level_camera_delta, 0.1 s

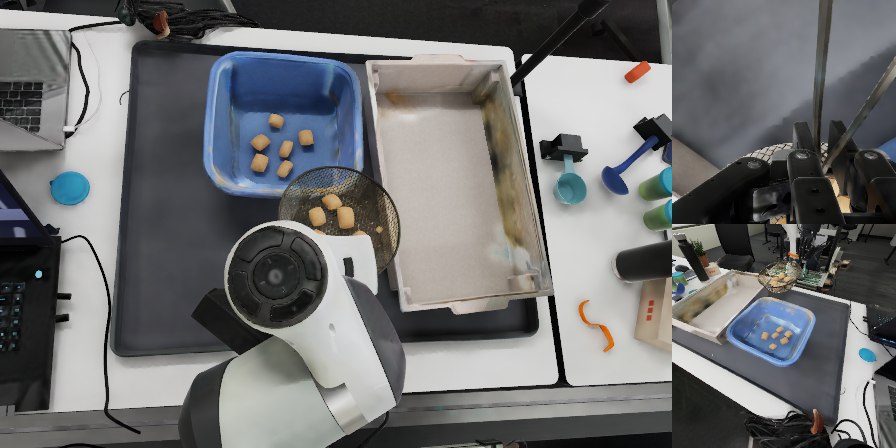R 46 640 81, 10 99 11, -79 1 62, 14. Camera 855, 15 96 24, 99 -16 0

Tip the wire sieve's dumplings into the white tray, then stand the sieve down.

R547496512501482499486
